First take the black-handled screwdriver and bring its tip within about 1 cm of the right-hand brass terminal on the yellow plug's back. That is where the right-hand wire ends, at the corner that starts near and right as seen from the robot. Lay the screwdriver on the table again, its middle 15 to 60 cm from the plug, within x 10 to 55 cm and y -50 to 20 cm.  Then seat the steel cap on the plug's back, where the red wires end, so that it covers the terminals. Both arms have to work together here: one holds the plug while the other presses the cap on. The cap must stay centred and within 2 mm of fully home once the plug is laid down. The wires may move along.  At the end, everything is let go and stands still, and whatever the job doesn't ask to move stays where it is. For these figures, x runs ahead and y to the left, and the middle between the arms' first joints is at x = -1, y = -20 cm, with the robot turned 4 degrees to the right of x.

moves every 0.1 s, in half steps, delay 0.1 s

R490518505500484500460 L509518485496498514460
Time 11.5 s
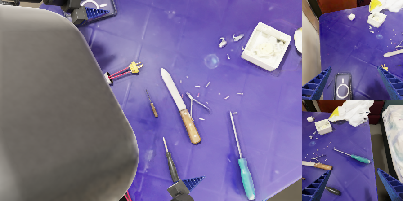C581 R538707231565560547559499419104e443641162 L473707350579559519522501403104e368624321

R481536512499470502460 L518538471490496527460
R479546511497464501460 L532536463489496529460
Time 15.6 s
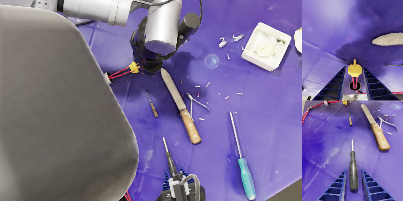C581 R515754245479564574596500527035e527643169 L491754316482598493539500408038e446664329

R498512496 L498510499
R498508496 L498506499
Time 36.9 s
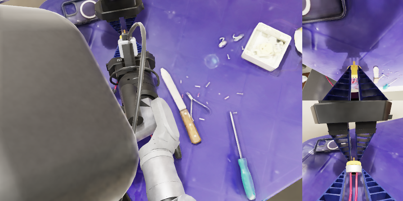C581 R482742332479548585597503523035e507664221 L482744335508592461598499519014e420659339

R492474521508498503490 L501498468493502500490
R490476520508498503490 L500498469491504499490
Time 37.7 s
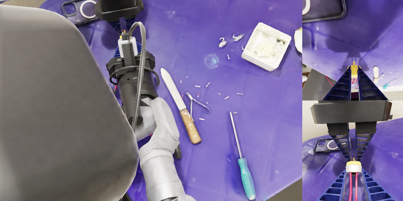C581 R482742332479548585597504523035e507664221 L482743335508592461598499519014e420659339

R490474520506500501490 L500498469491504499490
R490474520506500501490 L500498469491504499490
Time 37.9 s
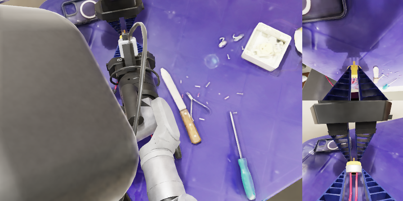C581 R482742332478548585597504523035e507664221 L482743335508592461598499519014e420659339

R490474520508498503490 L500498469493502500490
R492474521508498503490 L500498469493502500490
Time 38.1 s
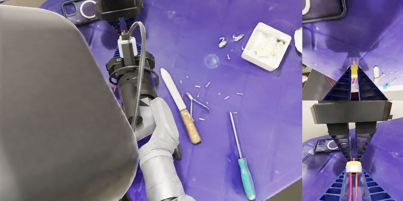C581 R482742332479549585597504522035e507664221 L482743335508592461598499519014e420659339

R492476521508498503490 L500498469493502500490
R492476521506498501490 L500498469493502500490
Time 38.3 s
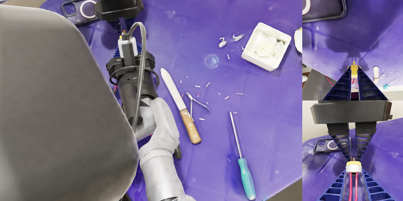C581 R482742332479548585597504523035e507664221 L482743335508592461598499519014e420659339

R490476520506498501490 L500498469493502500490
R490476520505500503490 L500498469491504499490
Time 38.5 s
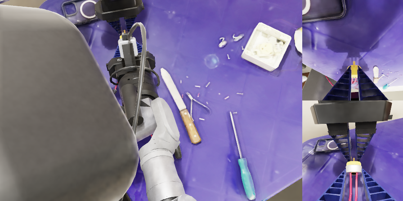C581 R482742332479548585597503523035e507664221 L482743335508592462598499519014e420659339

R490476520505500503490 L500498469491504499490
R490476520508500503490 L500498469492502502490
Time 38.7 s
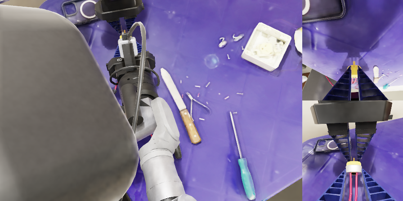C581 R482742332479548585597503523035e507664221 L482743335508592461598499519014e420659339

R490474520508498503490 L500498469492502502490
R490476520505498503490 L500498469493502500490
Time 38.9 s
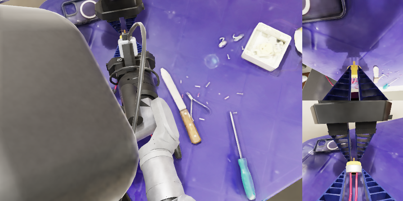C581 R482742333479548585597504522035e507664221 L482743335508592461598499519014e421659339

R490476520506498501490 L500498469493502500490
R490476520506498501490 L500498469491502499490
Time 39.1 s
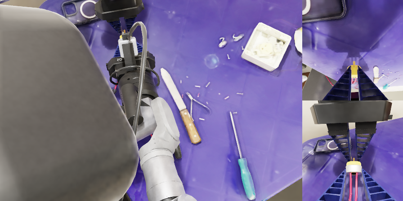C581 R482742333479548585597504522035e507664221 L482743335508592461598500519014e421659339

R490476520506498501490 L500498469491502499490
R490476520506500501490 L500498469493502500490
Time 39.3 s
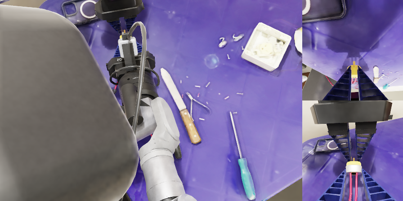C581 R482742333479548585597504523035e507664221 L482743335508592461598499519014e421659339

R490474520508500503490 L500498469493502500490
R490476520508498503490 L500498469493504500490
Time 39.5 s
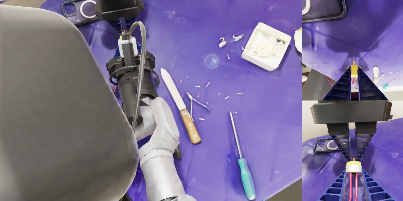C581 R482742333479548585597503522035e507664221 L482743335508592461598499519014e420659339

R490476520506498501490 L500498469493504500490
R490476520505498503490 L500498469493502500490
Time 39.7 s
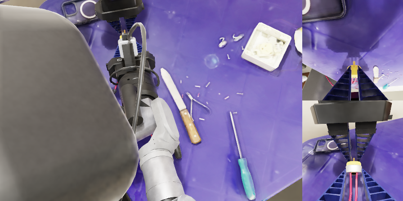C581 R482742332479548585597503522035e507664221 L482743335508592461598499519014e420659339

R490476520505498503490 L500498469491502499490
R490476520508498503490 L500498469491504499490
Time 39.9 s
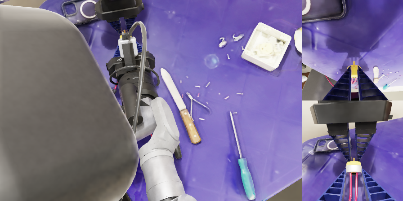C581 R482742333479549585597504522035e507664221 L482743335508592461598499519014e420659339

R490474520508500503490 L500498469491502499490
R490474520506500501490 L500498469493502500490
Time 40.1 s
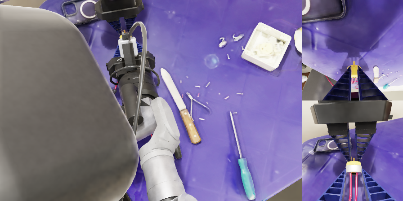C581 R482742333478548585597504523035e507664221 L482743335508592461598499519014e420659339

R490476520506498501490 L500498469493502500490
R492474521508498503490 L500498469493502500490
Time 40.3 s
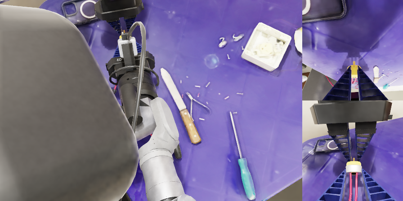C581 R482742332479549585597504522035e507664221 L482743335508592461598499519014e420659339

R492474521508498503490 L500498469493502500490
R490476520506498501490 L500498469493502500490
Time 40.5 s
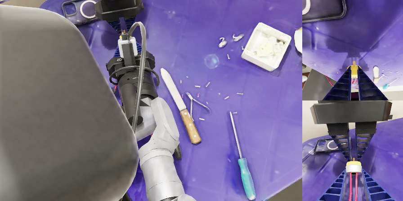C581 R482742332479548585597504522035e507664221 L482743335508592461598499519014e420659339

R490476520506498501490 L500498469491504499490
R490476520506498501490 L500498469491504499490
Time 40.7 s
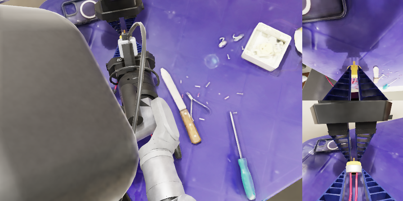C581 R482742332479548585597503523035e507664221 L482743335508592461598499519014e420659339

R492474521506500501490 L500498469493502500490
R492474521508500503490 L500498469493502500490
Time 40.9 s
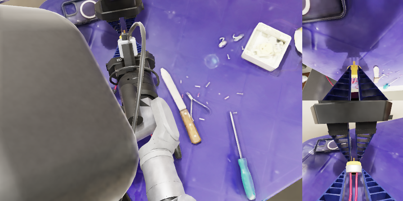C581 R482742332479548585597503523035e507664221 L482743335508592461598499519014e420659339

R490474520508498503490 L500498469493502500490
R490476520507498504490 L500498469492502502490
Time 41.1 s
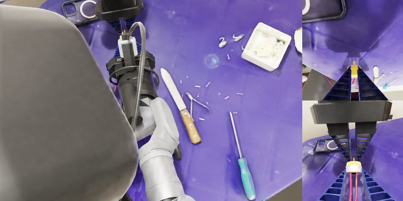C581 R482742332479548585597503522035e507664221 L482743335508592461598499519014e420659339

R490476520505498503490 L500498469492502502490
R490476520506498501490 L500498469491502499490
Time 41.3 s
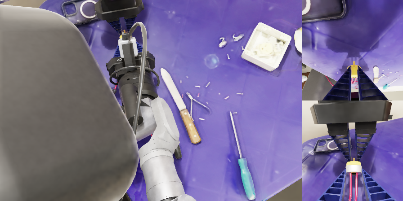C581 R482742333479548585597504522035e507664221 L482743335508592461598500519014e420659339

R490476520506498501490 L500498469491504499490
R490476520506498501490 L500498469493502500490
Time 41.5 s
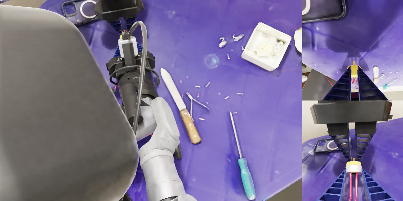C581 R482742333479548585597504522035e507664221 L482743335508592461598499519014e421659339

R490476520506498501490 L500498469493502500490
R490476520508498503490 L500498469493504500490
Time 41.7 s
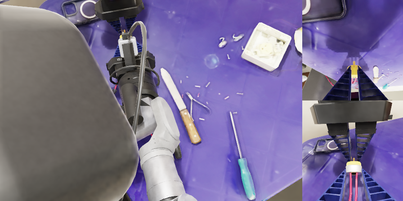C581 R482742333479548585597504523035e507664221 L482743335508592461598499519014e421659339

R492480505507500504490 L498498468491504499490
R495486492505500503490 L498500468491502499490
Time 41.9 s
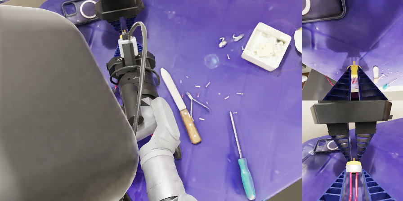C581 R482742332478548585597504523035e507664221 L482743335508592461598499519014e420659339

R496490488505498503490 L499500471493502500490
R498492487 L500500481
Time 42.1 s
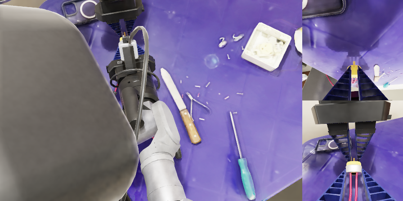C581 R482742330478547585597505523035e508665219 L483743333508591459598499519014e420659339

R496492495504500500516 L498500487
R496494502503500499516 L497500493
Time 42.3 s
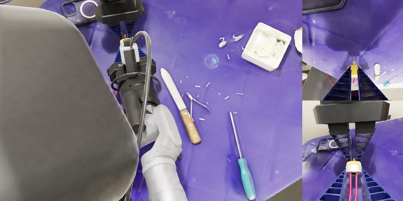C581 R483741329478546586597505523035e508665217 L483743332508590458598500518014e421659339

R497494505502500501513
R498496503
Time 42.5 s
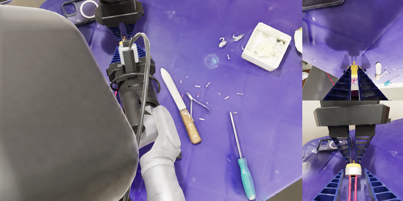C581 R482741329478546586597505523048e508665217 L482743331508590457598500517014e421659339

hold
hold
